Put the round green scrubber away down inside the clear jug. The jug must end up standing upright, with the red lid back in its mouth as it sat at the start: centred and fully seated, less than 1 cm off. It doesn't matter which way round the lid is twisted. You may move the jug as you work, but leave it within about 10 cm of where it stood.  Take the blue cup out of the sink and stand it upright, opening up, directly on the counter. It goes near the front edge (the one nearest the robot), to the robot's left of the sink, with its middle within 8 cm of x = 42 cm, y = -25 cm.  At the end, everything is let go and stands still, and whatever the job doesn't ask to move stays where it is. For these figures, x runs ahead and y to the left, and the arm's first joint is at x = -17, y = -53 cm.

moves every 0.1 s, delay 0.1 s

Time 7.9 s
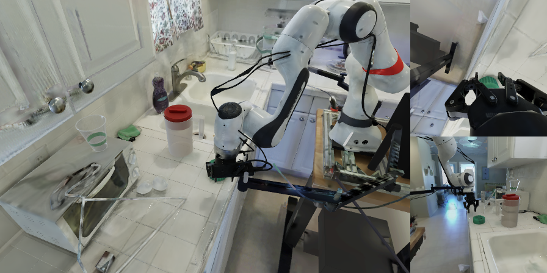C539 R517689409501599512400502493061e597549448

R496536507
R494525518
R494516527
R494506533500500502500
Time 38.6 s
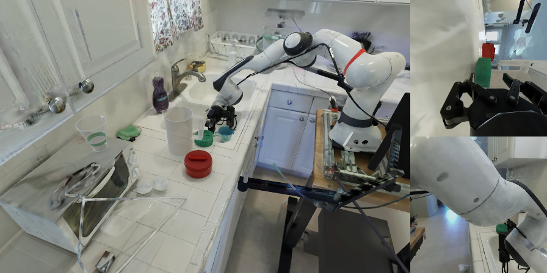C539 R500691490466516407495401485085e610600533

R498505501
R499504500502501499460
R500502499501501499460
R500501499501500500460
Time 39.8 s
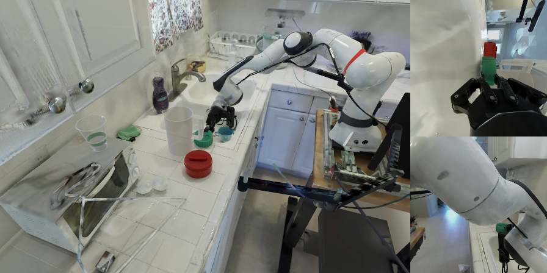C539 R499692490465518408494402483031e611598533

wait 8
R502491505
R503482509
R506467516
R509454521
R511442520502499498490
R513434517505499496490
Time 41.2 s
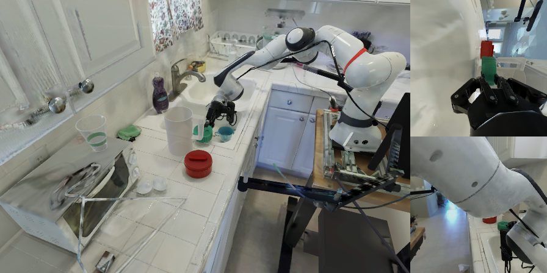C539 R499683496463519409496402481030e613591534

R511431508512498493490
R509431500518498490490
R507434494523498489490
R507436491526498488490
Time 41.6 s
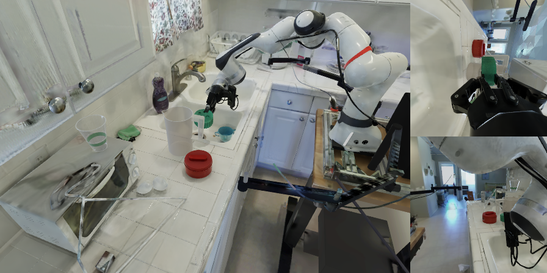C539 R499663500465532412492405469030e617572532

R508439492528498487490
R508442494529498487490
R507443496530498487490
R506443498530499488490
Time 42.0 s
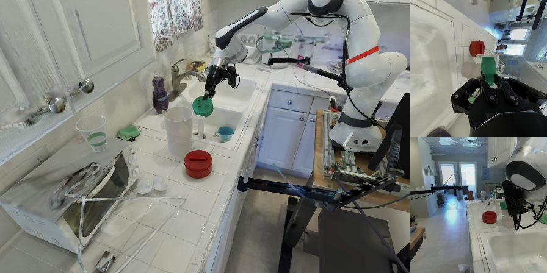C539 R499646497469553421485415449030e619551521

R503445498530499488490
R501448498529499489490
R493457492529500489490
R486464487528500489490
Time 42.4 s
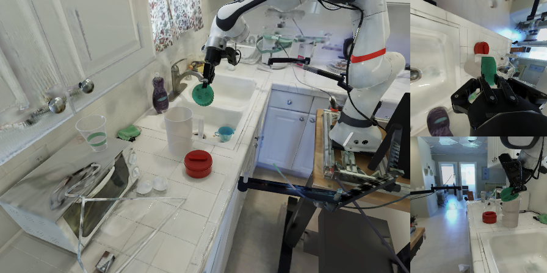C539 R498628495478578441479437425030e621535504

R476477481526500490490
R467486477524500491490
R468494480519500493490
R465500481517500493490
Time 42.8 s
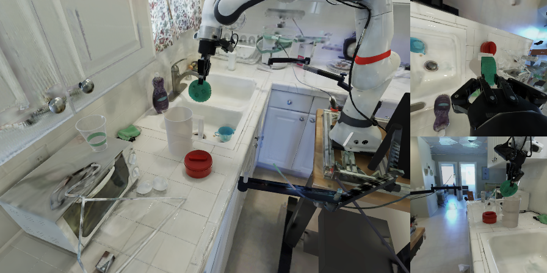C539 R494622488484591461476458412030e619531495

R461503481517501493490
R460506481516501492490
R459507479515501492490
R461507482514501492490
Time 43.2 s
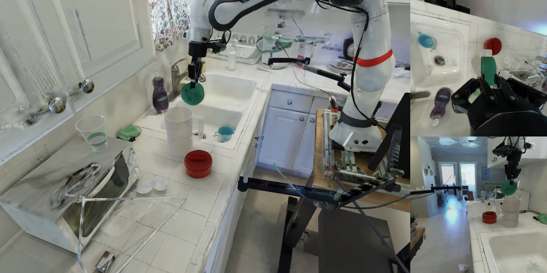C539 R485621479490597480475478406030e610536488

R464507486512502493490
R468507491511502494490
R473506495509502495490
R477506498508503496490
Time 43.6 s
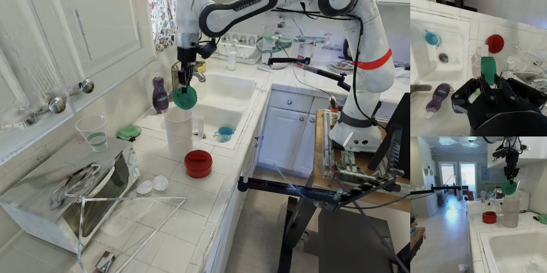C539 R478622473494599489476488404030e602542484

R480506500507503496490
R483506501506503496490
R485506501506503496490
R485506501506503496490
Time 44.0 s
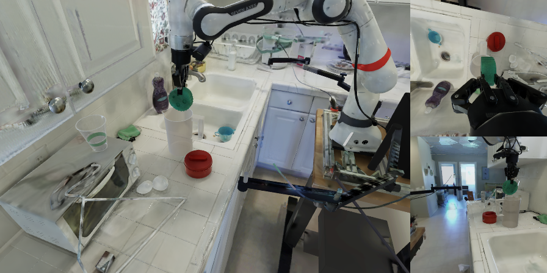C539 R474622470496600495476494403030e597547481

R486506500506503497490
R487506501505503497490
R490507503504503497490
R493506505504503497490
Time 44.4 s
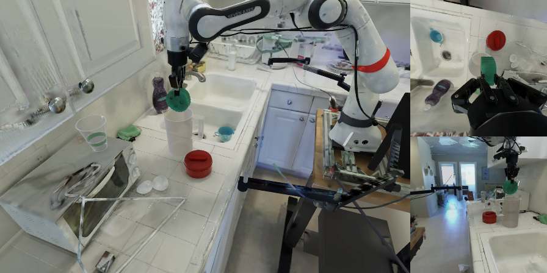C539 R471622468497600497476497403030e594550479

R495506507503503498490
R496506507503503498490
R497506507503503498490
R496504505502503499490
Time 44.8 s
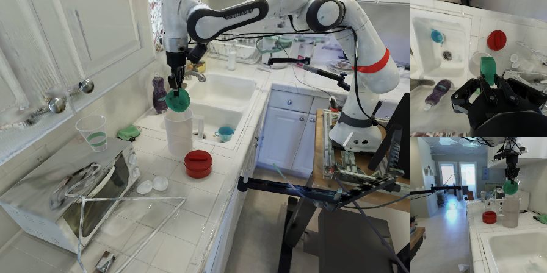C539 R471624469499600499475499403030e592553478

R494500503
R495495503
R496493502
R498494501
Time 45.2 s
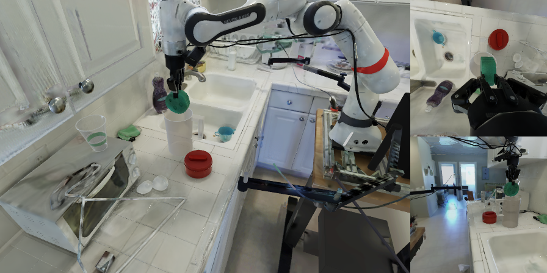C539 R470624470499600500473500404030e591555478

R500497500
hold
R502501499
R502501499
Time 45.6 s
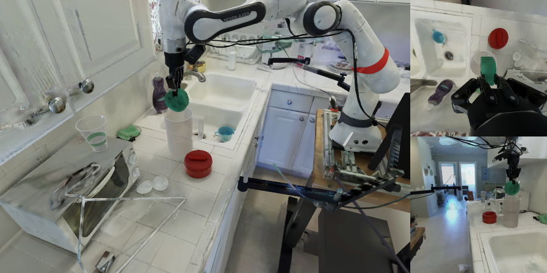C539 R470624470498600500473500404029e591555478

R502501499
R502501499
R502501499
R502501499
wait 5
R500506503
R499513505
R499525506
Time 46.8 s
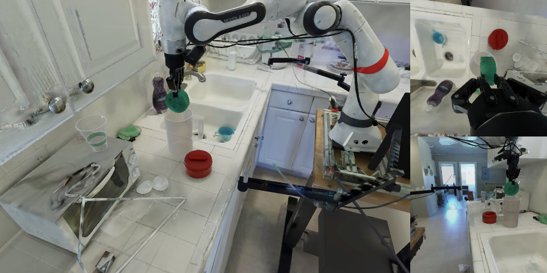C539 R470625470499600500473500404029e591555478

R497534507
R496542505
R495547504
R495548503
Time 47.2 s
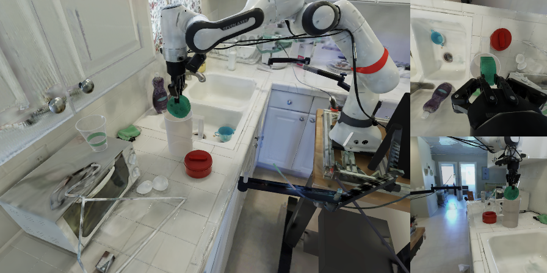C539 R471634471500600500473500404029e591556480

R495547503
R495545503
R494542503
R494529503
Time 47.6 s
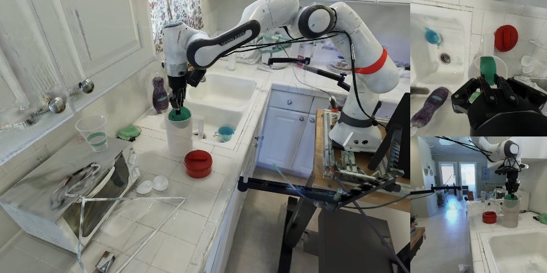C539 R471649471500600500474500404029e589559481

R494526503
R494523503
R494523503
R494518503
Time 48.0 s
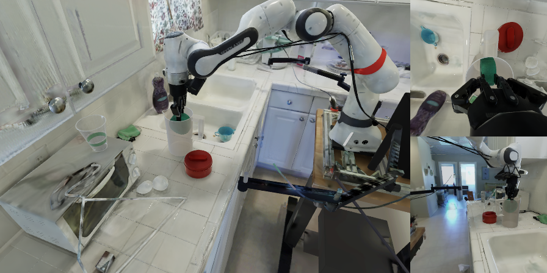C539 R471656471500600499474499404029e588561481

R493516504
R493515504
R493514503
R493515503
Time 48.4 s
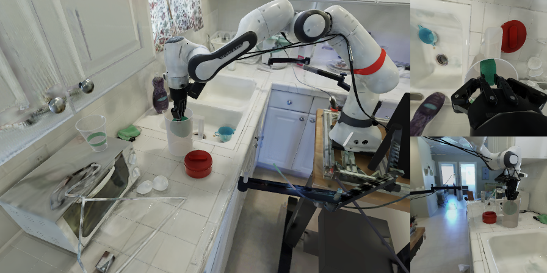C539 R471659471500600499474499404029e587563482

R493513503
R493513503
R493513503
R493512503
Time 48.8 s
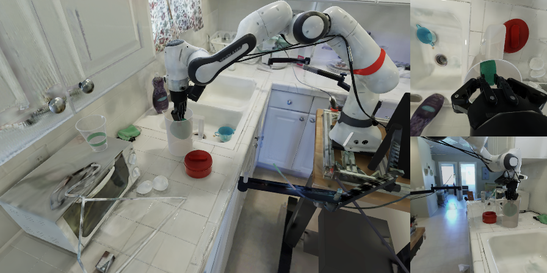C539 R471662471500600499474499404029e587564482

R494509503
R494507503
R494505502
R493504502
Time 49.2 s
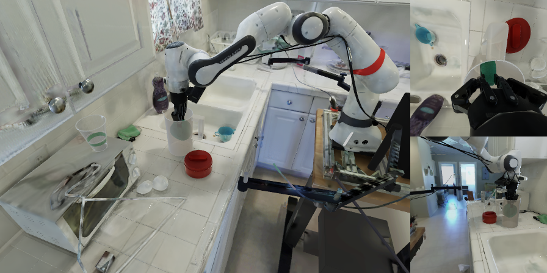C539 R471663471500600499474499404029e587564482

R493504503
R494504502
R496503501502500501514
R497502500501500500514
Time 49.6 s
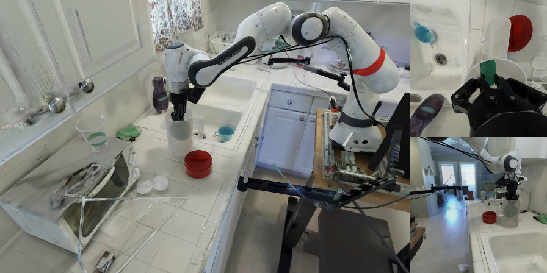C539 R470664472499600500473500404029e587565482

R497500500501500500514
R497499500500500500507
R498500501
hold
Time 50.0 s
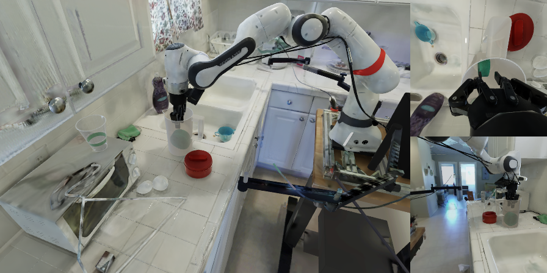C539 R470664472498600501473500404043e586565481

hold
hold
hold
R502499500
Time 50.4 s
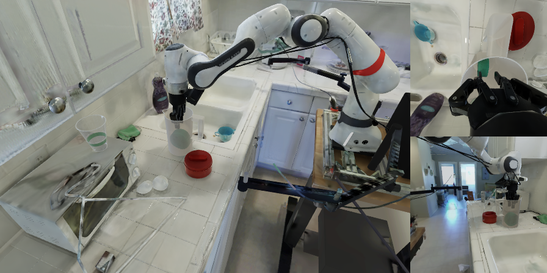C539 R469665472498600501473500404043e586566481

R502499500
R502499500
R502499500
R502499500
R502499500
hold
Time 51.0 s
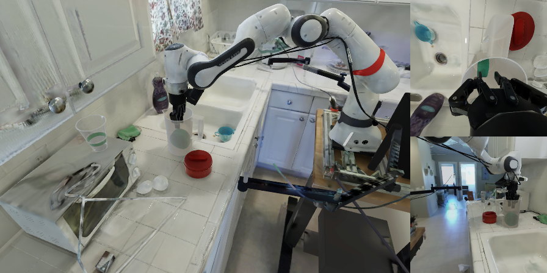C539 R469665472498600501473500404043e586566481

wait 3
R501491499
R501482499
R502468500
R503457500
R503446500500495503500
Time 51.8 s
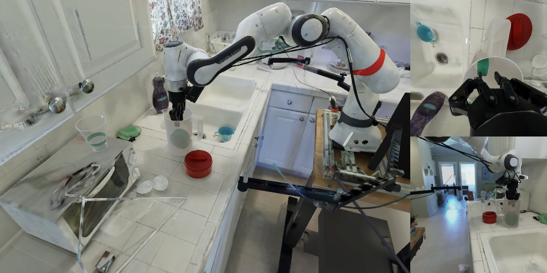C539 R469659472499600501473501404043e587563481

R504440499500490506500
R512442490500487509500
R522448482501485509500
R531467472501488508507
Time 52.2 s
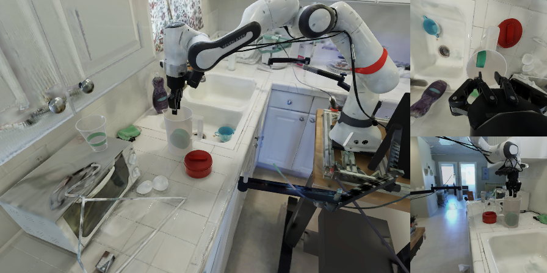C539 R468641470491600502483500401043e592555480

R537484465501492506507
R541497462500495504505
R533503474500497503500
R532504475499499503500
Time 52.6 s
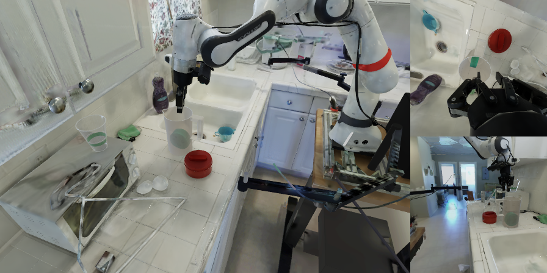C539 R476637459488599502493501400050e598544479

R531504473499500504500
R533503467499501504500
R534511465499501504508
R533518467499501504508
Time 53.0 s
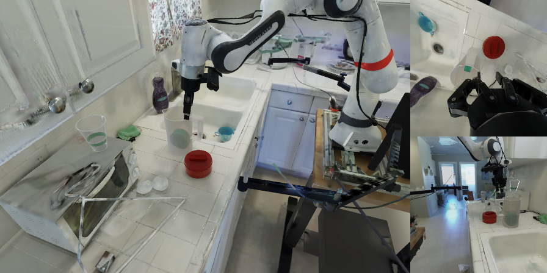C539 R483639450487599501495501400051e602540477

R531524470500501504506
R526532477500501504500
R521537482500501504500
R516541486500502504500
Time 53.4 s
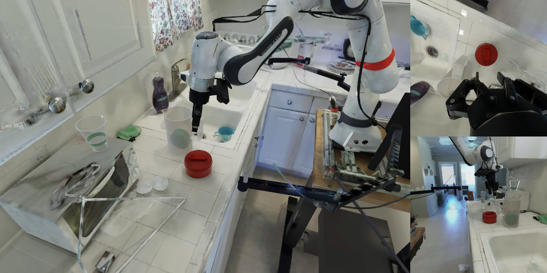C539 R490648440486599501497500400057e604538475

R510543492500502504500
R505543494500502504500
R502539496499502504500
R500533496499502504500
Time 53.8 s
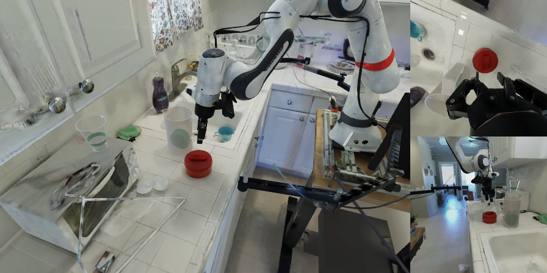C539 R493659439486599502497502400057e602540474

R499526496499502503500
R499520497499502503500
R498515497499502503500
R497512498499502504500
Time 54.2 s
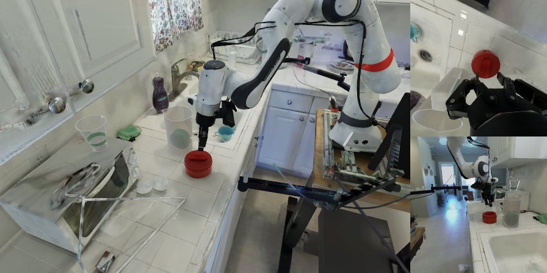C539 R494667438486599502498502400057e599543474

R496511498499502504500
R496511497498503504500
R497512497498503503500
R497512497498502503500
